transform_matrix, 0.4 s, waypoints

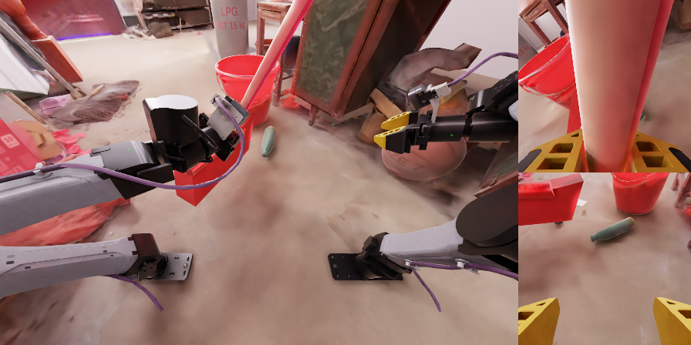R 274 -324 295, 56 68 -47, 77 -64 -2, 70. L 281 74 298, 86 -46 -23, -51 -72 -47, 23. Camera -77 9 549, 63 -1 -78, 0 -100 1
right matrix: 0.314 0.767 0.560 0.274 0.354 -0.642 0.680 -0.324 0.881 -0.015 -0.473 0.295; gripper: 0.070
left matrix: -0.050 -0.506 0.861 0.281 -0.519 -0.723 -0.455 0.074 0.853 -0.470 -0.227 0.298; gripper: 0.023

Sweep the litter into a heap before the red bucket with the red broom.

left matrix: 0.171 -0.154 0.973 0.290 -0.484 -0.874 -0.053 0.135 0.858 -0.462 -0.224 0.298; gripper: 0.000
